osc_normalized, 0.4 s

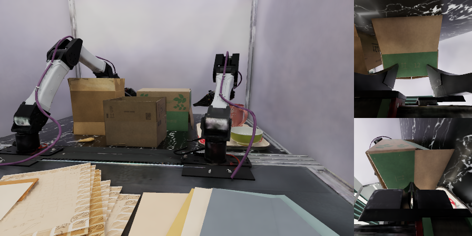R 460 -235 111, 14 94 -32, 1 -32 -95, 0. L 452 80 131, 4 -78 -62, 100 2 5, 85. Camera -557 -257 250, 97 12 -20, 12 -99 0

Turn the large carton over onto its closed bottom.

[0.007, 0.003, 0.003, -0.005, -0.013, -0.001, 1.00, 0.000, -0.005, 0.000, 0.007, 0.004, -0.004, -0.98]
